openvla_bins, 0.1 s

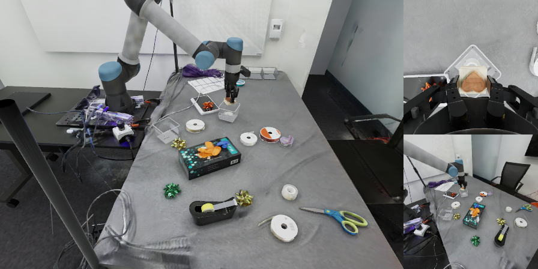R 154 -197 1152, 0 79 62, 31 59 -75, 47. Camera 683, 0 -79 -62

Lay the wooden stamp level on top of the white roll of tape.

128 136 135 128 128 128 22
